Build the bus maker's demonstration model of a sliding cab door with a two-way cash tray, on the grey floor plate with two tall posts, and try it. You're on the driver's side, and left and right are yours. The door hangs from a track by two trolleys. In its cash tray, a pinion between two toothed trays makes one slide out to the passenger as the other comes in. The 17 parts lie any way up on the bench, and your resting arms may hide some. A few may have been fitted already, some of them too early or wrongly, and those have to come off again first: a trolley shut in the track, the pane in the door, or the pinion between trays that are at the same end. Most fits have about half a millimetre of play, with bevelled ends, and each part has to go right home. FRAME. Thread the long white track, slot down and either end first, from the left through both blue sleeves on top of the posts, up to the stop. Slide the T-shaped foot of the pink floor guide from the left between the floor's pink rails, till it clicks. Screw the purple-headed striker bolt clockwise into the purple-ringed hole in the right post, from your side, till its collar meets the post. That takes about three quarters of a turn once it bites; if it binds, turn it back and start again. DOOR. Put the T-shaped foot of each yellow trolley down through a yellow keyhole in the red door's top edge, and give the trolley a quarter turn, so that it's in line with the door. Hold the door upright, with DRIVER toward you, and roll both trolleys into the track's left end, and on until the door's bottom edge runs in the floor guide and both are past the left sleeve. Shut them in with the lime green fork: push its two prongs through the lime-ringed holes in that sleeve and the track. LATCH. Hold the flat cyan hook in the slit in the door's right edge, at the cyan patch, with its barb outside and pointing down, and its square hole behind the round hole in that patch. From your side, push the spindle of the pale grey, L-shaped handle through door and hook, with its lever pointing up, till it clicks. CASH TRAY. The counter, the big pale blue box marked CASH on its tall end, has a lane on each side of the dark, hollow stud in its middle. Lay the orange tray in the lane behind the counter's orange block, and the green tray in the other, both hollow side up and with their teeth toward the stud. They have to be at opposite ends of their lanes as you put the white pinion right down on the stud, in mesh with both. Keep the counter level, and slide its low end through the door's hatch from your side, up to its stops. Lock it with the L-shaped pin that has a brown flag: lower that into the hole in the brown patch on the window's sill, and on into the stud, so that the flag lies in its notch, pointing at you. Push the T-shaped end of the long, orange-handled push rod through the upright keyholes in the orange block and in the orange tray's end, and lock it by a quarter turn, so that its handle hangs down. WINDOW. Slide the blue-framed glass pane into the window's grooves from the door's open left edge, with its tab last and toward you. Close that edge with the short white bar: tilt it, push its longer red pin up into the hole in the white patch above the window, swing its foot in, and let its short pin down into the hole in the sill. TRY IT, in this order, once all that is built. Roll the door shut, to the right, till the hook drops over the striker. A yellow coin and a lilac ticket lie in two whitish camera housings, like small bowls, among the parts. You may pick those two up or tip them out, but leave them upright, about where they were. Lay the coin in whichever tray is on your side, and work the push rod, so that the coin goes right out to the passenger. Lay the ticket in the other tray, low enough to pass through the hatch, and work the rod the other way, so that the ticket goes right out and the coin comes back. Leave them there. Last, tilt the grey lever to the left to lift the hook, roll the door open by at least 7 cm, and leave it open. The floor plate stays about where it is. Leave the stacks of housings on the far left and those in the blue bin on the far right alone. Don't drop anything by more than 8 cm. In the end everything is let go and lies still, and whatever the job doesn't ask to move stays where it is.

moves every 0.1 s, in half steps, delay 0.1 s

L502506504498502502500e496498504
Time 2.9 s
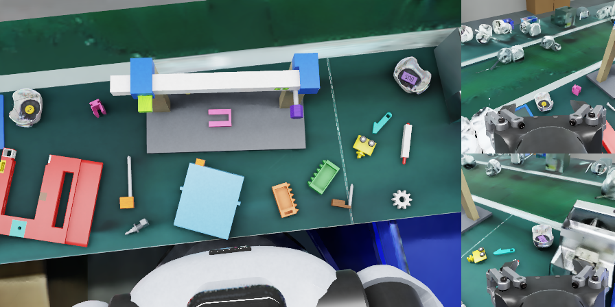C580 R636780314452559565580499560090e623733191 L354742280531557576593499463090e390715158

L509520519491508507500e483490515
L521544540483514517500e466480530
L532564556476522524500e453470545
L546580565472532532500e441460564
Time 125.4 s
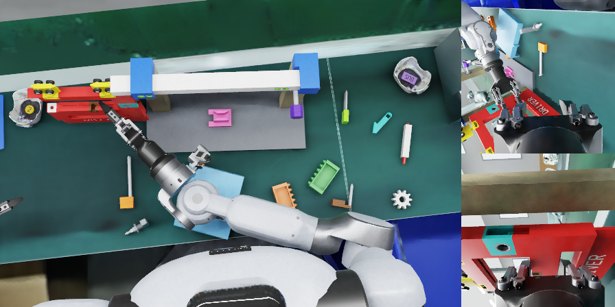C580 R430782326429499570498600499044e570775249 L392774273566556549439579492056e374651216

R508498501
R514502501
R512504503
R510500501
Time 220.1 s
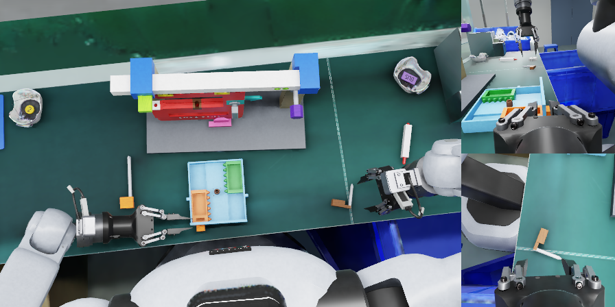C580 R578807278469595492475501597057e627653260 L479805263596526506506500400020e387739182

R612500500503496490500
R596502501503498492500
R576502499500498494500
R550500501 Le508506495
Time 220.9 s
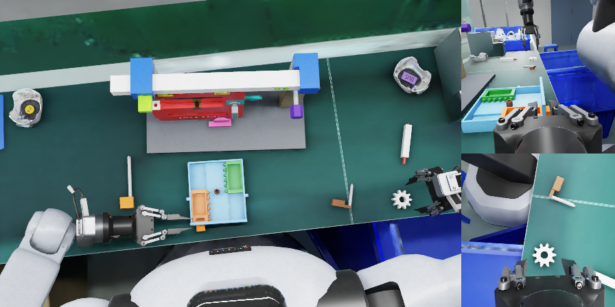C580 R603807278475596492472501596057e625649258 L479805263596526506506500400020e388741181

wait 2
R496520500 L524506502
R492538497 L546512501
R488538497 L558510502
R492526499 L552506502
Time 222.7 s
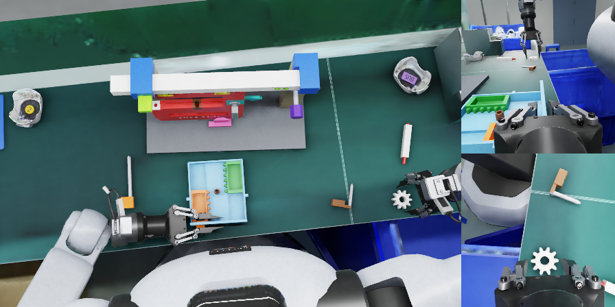C580 R601817277475597492472501596057e630658258 L497810264596526507508500400020e397750181

R500502500500500498460 L506500500
R500502500500500498460 L504498500
R496500498500498502460
R496500498500498502460
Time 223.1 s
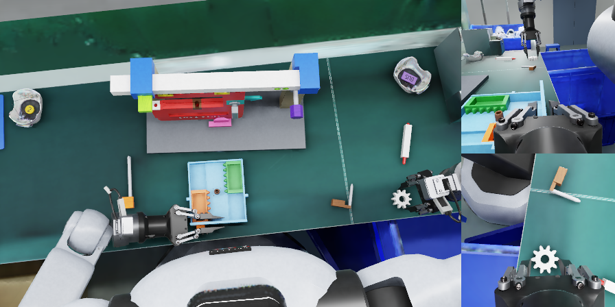C580 R601817278475597492471501596045e630659258 L497810264596526507508500400020e397750181

R502500500500500500460
R502500500500500498460
L502500500500502500480
L502500500500500500480
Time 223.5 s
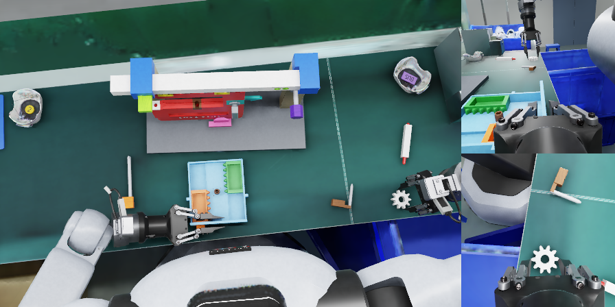C580 R601817278476597492472501596045e630659258 L498810264596526507507500400011e397750181

L500500500500500500489
L500500500500500500495
L500502498500500500495
L500500498500500500495
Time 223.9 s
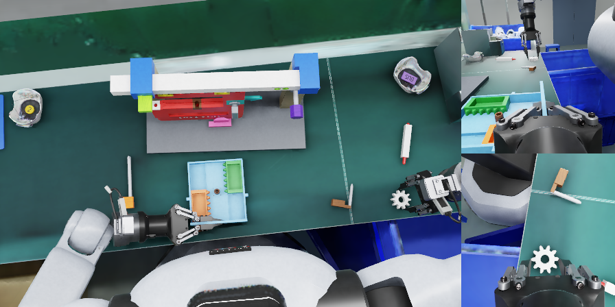C580 R601817277476597492471501596045e629657259 L498810264596526507508500400006e397750182

L500500500
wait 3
R500486500 L500500500
R498470500
R478460502502502500490
R458456501 L500500500
R428462499500504502490
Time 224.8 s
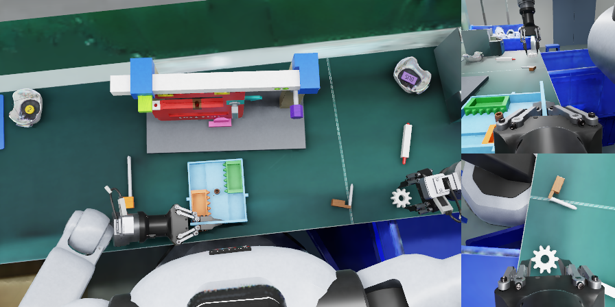C580 R597810278476597493472500596045e627652259 L498810264596526507508500400006e397750182

R410472500
R394480501500502502490
R390482500500504502490
R386486498
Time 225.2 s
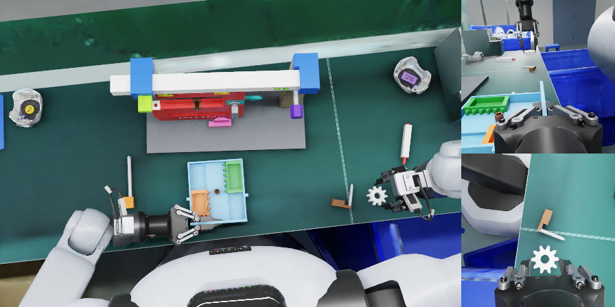C580 R581806279477597493475501597045e625651260 L498810264596526507508500400006e397750182

R384488500500502504490
R384490500500504504490
R386490498
R386494500500502502490
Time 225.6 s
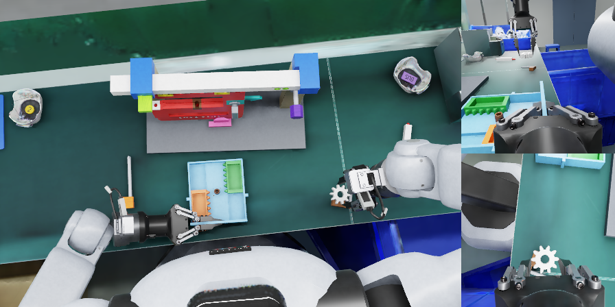C580 R557804279476597494479501598045e626660267 L498810264596526507508500400006e397750182

R386496502500504502490
R386500500
R388504500500502502490
R390508500
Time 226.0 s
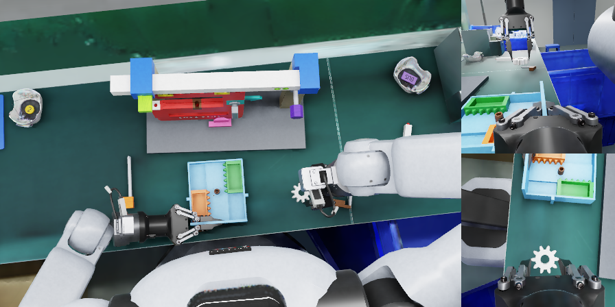C580 R535804280476597495482501598045e617668283 L498810264596526507508500400006e397750182

R392510501500502502490e405526598
R393514505e393522593
R395516509502502500490
R395516509500504500490
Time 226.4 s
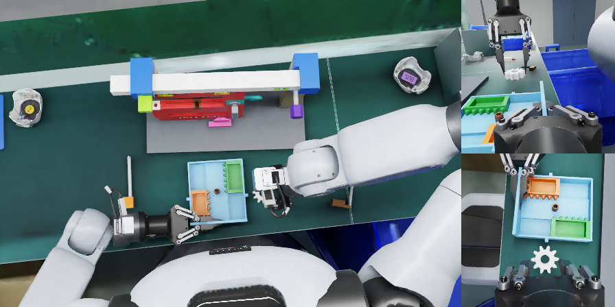C580 R514807280476597495484501599045e598675301 L498810264596526507508500400006e397750182

R391514508500506502490e388524558
R409512510e391504545
R429512511
R455508511
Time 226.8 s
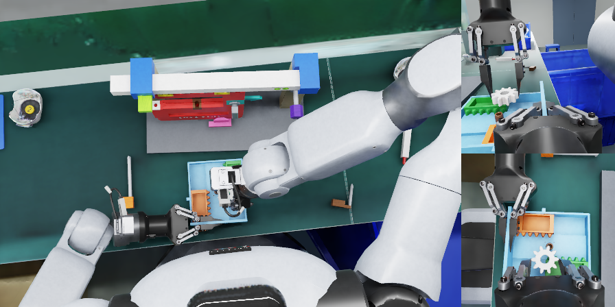C580 R495809280475597495486501599045e580678310 L498810264596526507508500400006e397750182

R469506508502502500490e443480510
R487504507e458472505
R501502510
R505502508
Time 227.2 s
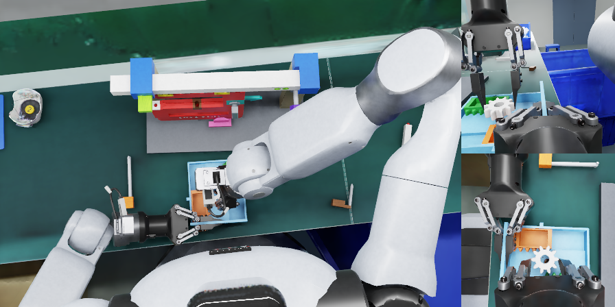C580 R491810280475597496487501599045e572677312 L498810264596526507508500400006e397750182

R501500508
R502500506
R502502506
R502502504
hold
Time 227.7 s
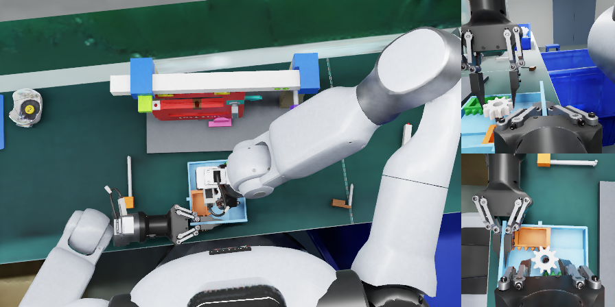C580 R492810281475597496487500599045e572677312 L498810264596526507508500400006e397750182

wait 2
R502500502498502502490
R506502504
R506504504e484476499
R502504500498502502490e474472500
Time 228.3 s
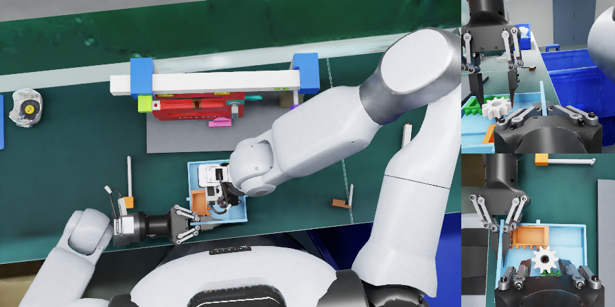C580 R492810281473596496489501599045e572676312 L498810264596526507508500400006e397750182

R502506500
R504506500
R500506498
R500506496
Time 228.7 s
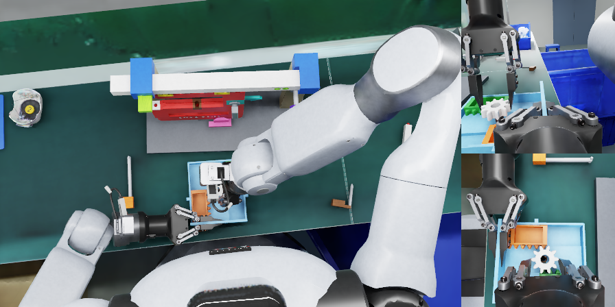C580 R492811282473596496489501599045e570673312 L498810264596526507508500400006e397750182

R500508496e486498501
R498508496e484498503
R500508500
R500508500
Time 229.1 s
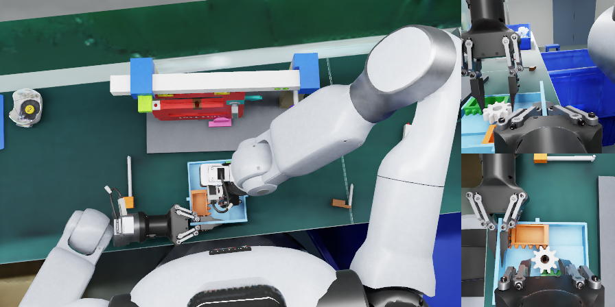C580 R492812281473596495489502599045e568674312 L498810264596526507508500400006e397750182

R500510500
R500510500
R498510500
R498510500
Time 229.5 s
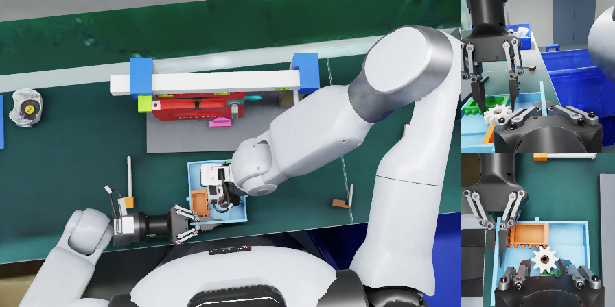C580 R492814281473596495489502599045e568675312 L498810264596526507508500400006e397750182

R500506500
hold
hold
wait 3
R500500500500500500514
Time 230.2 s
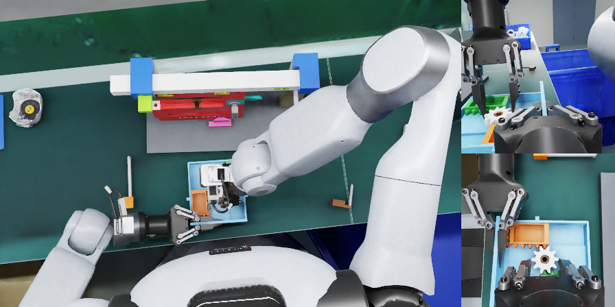C580 R492815281473596495489502599045e567675313 L498810264596526507508500400006e397750182

R500500500500500500509
R500500500500500500507
hold
hold
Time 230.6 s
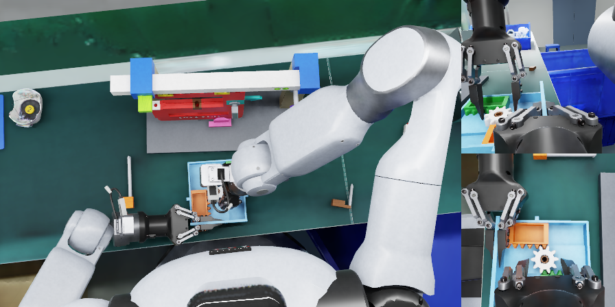C580 R492815281473596495489502599053e568675312 L498810264596526507508500400006e397750182

hold
R502486500
R506474500
R514464497500502504500
R520460495499504508500
R541472491497508516500
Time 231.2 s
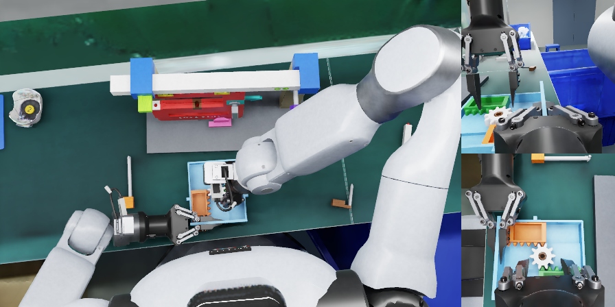C580 R494810282472596496490501600053e573672311 L498810264596526507508500400006e397750182

R555486488497512520500
R582502480491512515474 L498490500
R592506480489510515474 L498478500
R603508485489508509481 L495456514
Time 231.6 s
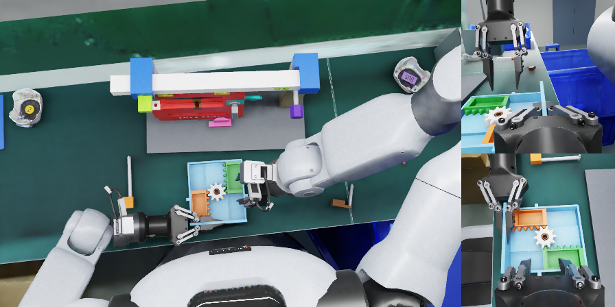C580 R508808281457590495497504600031e594669302 L497809263596526507507499400006e396750182

R605508483492506505495 L492440526
R601504487494506506500 L483434545502502498495
R601502485496508506500 L476434558
R603502491500512506500e591488404 L469436574504504500495
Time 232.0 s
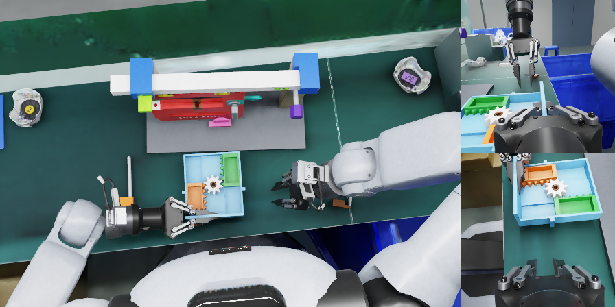C580 R529808278453588493500508600027e612666288 L494798270596526506506498400006e393748186

R603502491502512506500e587490396 L469438574
R601500493503512508500 L471446570
R601500495505512510500 L474456558502502498495
R605500493505512510500 L486474535
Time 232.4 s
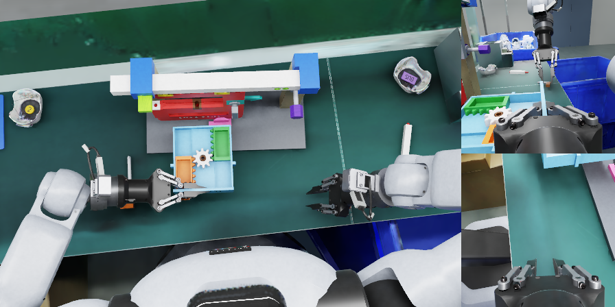C580 R546808276447585497505506600027e625663272 L489789281597526504504499400006e390749193

R607502491505512510500 L495490518
R593502494505510508500 L500496502e487488507
R577504495506508506500 L502496502e485486507
R548502499504504504500 L500496502
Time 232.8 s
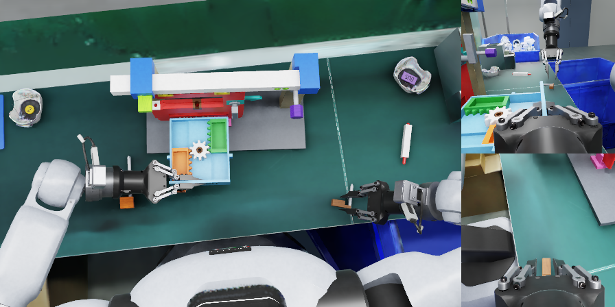C580 R565808274440579505512503599027e628659263 L488787284597526503504499400006e389749197

R532504498502504502500 L502494502
R514500501e509502485 L502496502
R506502500e507502486
hold
